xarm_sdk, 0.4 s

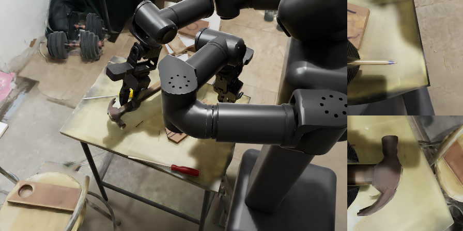R 544 63 68, 22 36 -91, 85 -52 1, 31. L 215 -51 69, -5 -18 -98, -96 29 -1, 7. Camera 178 687 1023, 17 -54 -82, -95 -30 0
right.set_servo_cartesian([544.4, 63.3, 67.7, 179.6, -24.8, 58.8])
right.set_gripper_position(277)
left.set_servo_cartesian([214.9, -51.1, 68.7, -179.5, -11.0, -107.1])
left.set_gripper_position(67)

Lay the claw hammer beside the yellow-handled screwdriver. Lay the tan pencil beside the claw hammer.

right.set_servo_cartesian([554.0, 29.0, 66.4, 180.2, -24.7, 46.1])
right.set_gripper_position(0)
left.set_servo_cartesian([252.3, -21.8, 69.7, -180.1, -11.3, -93.9])
left.set_gripper_position(0)
